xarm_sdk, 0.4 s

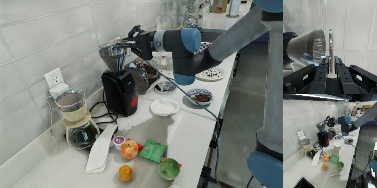R 641 -104 380, 98 -12 -15, 15 -3 99, 10. Camera 223 529 619, 42 -72 -55, -88 -46 -7
arm.set_servo_cartesian([641.3, -104.0, 380.5, 98.7, -0.8, 82.6])
arm.set_gripper_position(105)

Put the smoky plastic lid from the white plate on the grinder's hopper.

arm.set_servo_cartesian([651.5, -104.8, 366.2, 98.7, -0.7, 82.7])
arm.set_gripper_position(3)
